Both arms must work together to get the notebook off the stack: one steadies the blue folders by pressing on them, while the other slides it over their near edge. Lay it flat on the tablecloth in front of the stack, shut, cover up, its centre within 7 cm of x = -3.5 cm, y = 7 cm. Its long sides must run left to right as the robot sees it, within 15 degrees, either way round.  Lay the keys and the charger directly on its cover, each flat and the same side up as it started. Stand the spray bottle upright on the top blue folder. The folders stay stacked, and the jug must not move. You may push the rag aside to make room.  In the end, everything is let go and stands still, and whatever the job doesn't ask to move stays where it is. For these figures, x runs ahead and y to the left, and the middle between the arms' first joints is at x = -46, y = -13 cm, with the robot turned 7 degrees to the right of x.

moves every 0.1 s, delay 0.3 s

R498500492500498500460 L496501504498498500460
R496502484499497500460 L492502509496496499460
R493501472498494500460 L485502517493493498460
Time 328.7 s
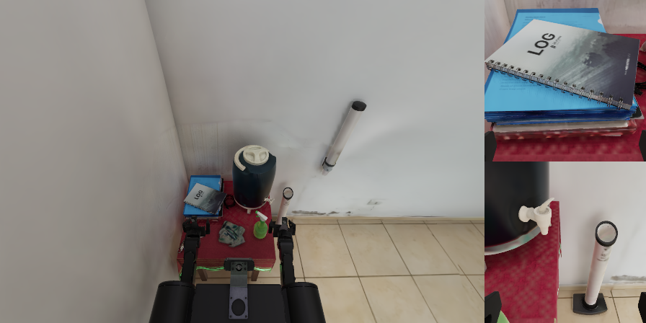C546 R558765384502535594600498498099e568777267 L440766383500537593600499500099e429777267

R489501464498492500460 L480501524491491498460
R493498470499494499460 L484500521494493498460
R485498473499493499466 L485502519494493498467
R477497473499491499486 L482507518491491497486
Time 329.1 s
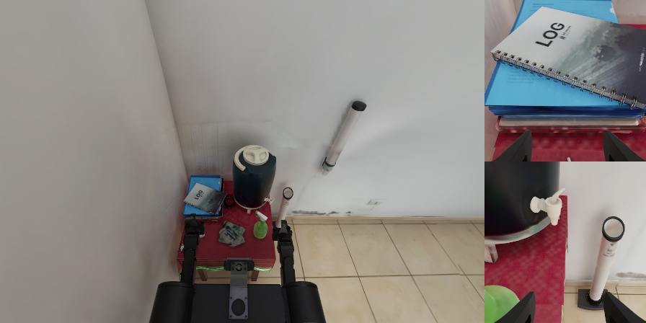C546 R555765378497537593600498504042e569777262 L436768386495545589600499506041e429777272

R472499468498489500500 L480506523491490497500
R468501474498489500500 L480504524491491498500
R465499482499490499500 L479508521490491497500
R460498486499490500500 L478510519490491497500
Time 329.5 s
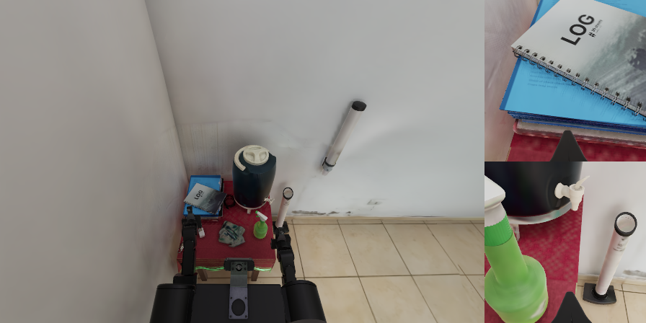C546 R549765368489539591599497513000e571775253 L429769393487555582599498517000e430776282

R475499490499494501500 L486506512494494498500
R473500493499494501500 L486508512494494499500
R468501495498493500500 L481512512492493499500
R457499496498492501500 L478514517491492498500
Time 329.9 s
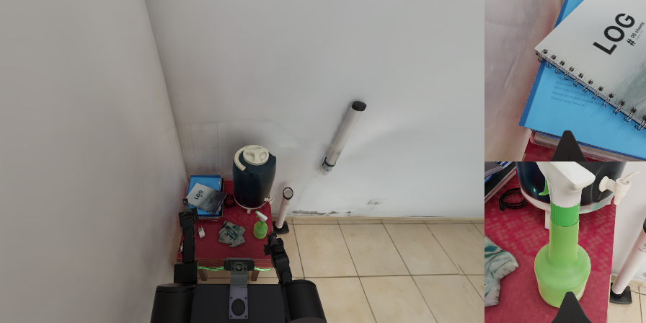C546 R535765361477541588596497527000e570774250 L422771401480566573596498529000e430773295

R472497499500495501500 L484506512495494499500
R473497502500494501500 L491512505498497500500
R468500503499493500500 L493519500
R459498505499492500500 L494525499
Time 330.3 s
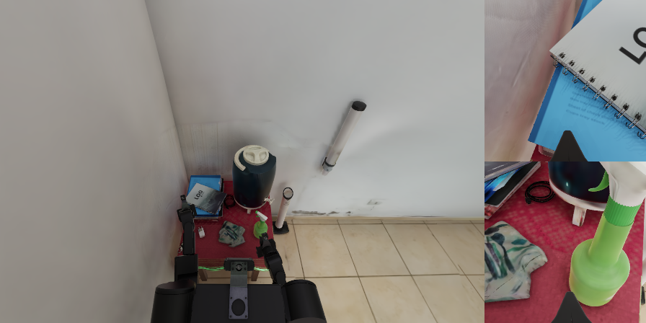C546 R524766359470544585594497534000e566776252 L417775405476573564593499536000e430771301

R472502503498495501500 L496521497497499499500
R475504508498494501500 L497516497497499499500
R471505513497493499500 L497510499
R462502518498492500500 L497511499
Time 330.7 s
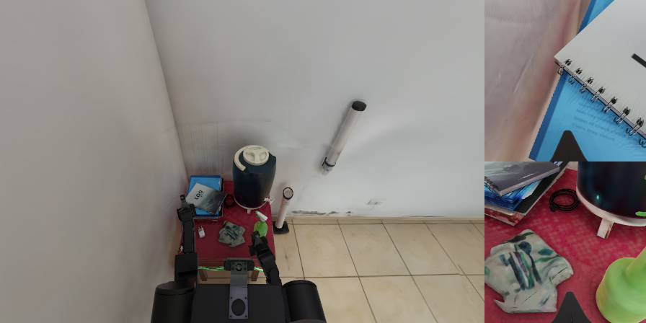C546 R514764360465544583591496541000e561777258 L415779406474572565593500537000e430771302

R473501511499495501500e497502525 L497509498
R479504513498495500500e502500528 L498511496
R478505520497493498500 L498511496
R473502529498493499500 L499513495
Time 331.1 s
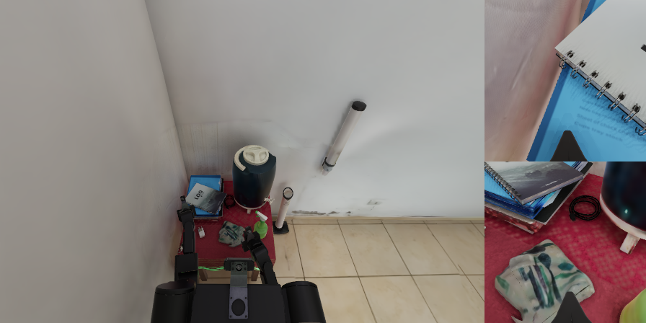C546 R503763365459545579588497548000e557779267 L415781406474572564593500537000e430771301

R480502518498495500500 L499510496
R481504516497495501500e501496528 L499507497
R481504523497495500500e503494536 L499506497
R479502533498493498500 L499506497
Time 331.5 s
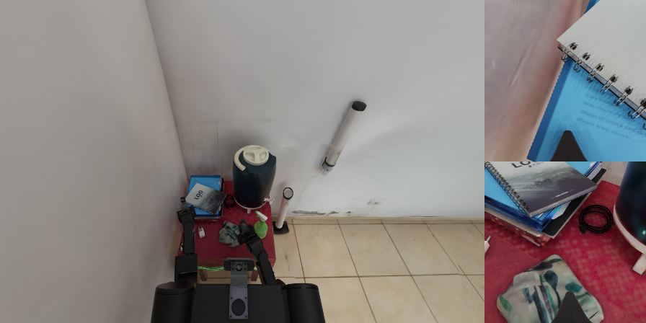C546 R495762374454547575584496554000e556778282 L415784406474572564593501537000e430772300

R488503522499496499500 L499506497
R488507520498497499500 L499506497
R481506522496495500500 L499506498
R476501532497494500500e498484544 L500506498
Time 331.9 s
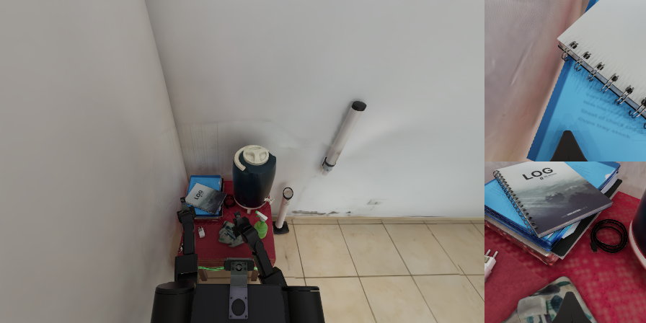C546 R489760382449548572581497559000e555776293 L415784406474572564593500537000e430772300

R484499522499496500500e504487533 L500506498
R486506519498496498500 L500506498
R487511523496496499500 L500505498
R482507533497495498500 L500505498
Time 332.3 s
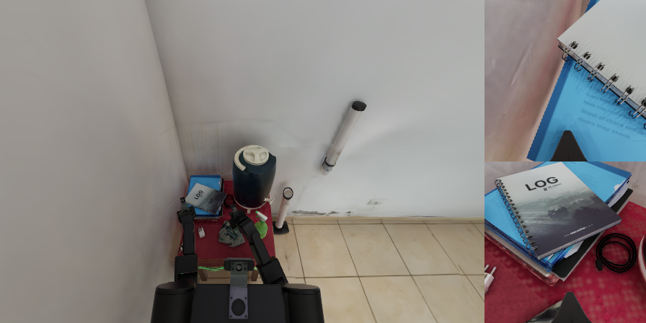C546 R481757393445548568577497564000e553771306 L414784406474572565593500538000e430772300

R486500522498496499500e500484529 L500505498
R483508519497496500500e500484525 L500505498
R481516522498496499500 L500505498
R484522529496497498500 L500505498
